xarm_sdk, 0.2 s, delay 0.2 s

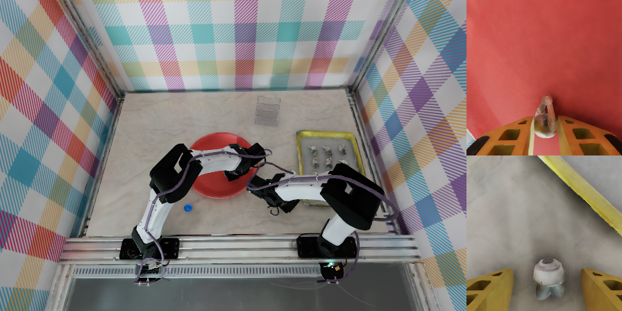R 191 -187 16, 37 -37 -85, -71 -70 -1, 51. L 322 40 24, 47 30 -83, -79 -27 -55, 17. Camera -168 -3 946, 50 2 -86, -1 -100 -2
right.set_servo_cartesian([190.9, -186.7, 15.8, -179.1, -31.5, -46.1])
right.set_gripper_position(465)
left.set_servo_cartesian([322.2, 40.2, 24.0, -146.6, 6.2, -67.1])
left.set_gripper_position(156)

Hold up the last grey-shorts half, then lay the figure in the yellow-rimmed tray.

right.set_servo_cartesian([190.2, -187.1, 15.4, -179.1, -31.5, -46.0])
right.set_gripper_position(475)
left.set_servo_cartesian([285.2, 70.4, 93.9, -146.5, -11.4, -54.0])
left.set_gripper_position(0)
